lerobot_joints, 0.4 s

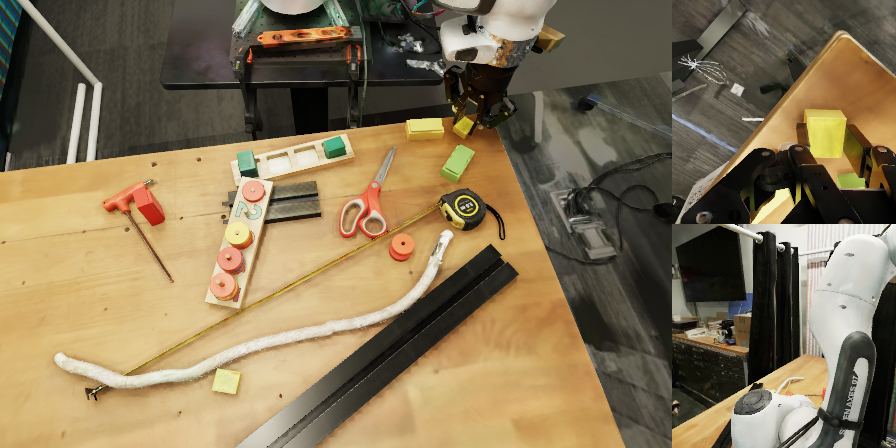R joints 19 24 22 -139 -28 159 107, 344 337 23, 0 0 -100, 68 73 0, 27. Camera 864 103 642, -45 0 -89, -2 100 1
{"j1.pos": 18.6, "j2.pos": 23.8, "j3.pos": 21.9, "j4.pos": -139.0, "j5.pos": -27.8, "j6.pos": 159.4, "j7.pos": 107.5, "grip.pos": 34}

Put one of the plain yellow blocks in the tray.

{"j1.pos": 8.0, "j2.pos": 10.6, "j3.pos": 29.0, "j4.pos": -145.6, "j5.pos": -13.0, "j6.pos": 154.5, "j7.pos": 95.1, "grip.pos": 1}
